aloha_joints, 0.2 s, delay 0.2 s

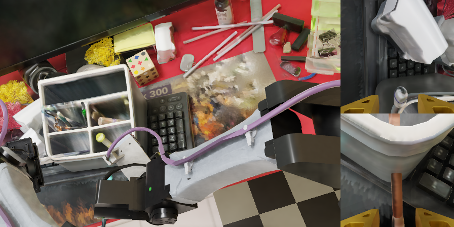R joints 78 125 88 -27 40 43, 206 205 52, 69 18 -70, 38 -91 14, 24. L joints 38 66 47 -37 6 -53, 247 417 142, 51 26 -82, 86 -10 50, 27. Camera -110 45 735, 53 11 -84, -21 -94 -26
[0.659, 1.153, 0.820, -0.640, 0.108, -0.918, 0.29, 1.362, 2.186, 1.531, -0.477, 0.697, 0.746, 0.26]

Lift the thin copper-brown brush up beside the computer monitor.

[0.655, 1.149, 0.822, -0.647, 0.100, -0.920, 0.28, 1.336, 2.223, 1.546, -0.428, 0.671, 0.714, 0.25]
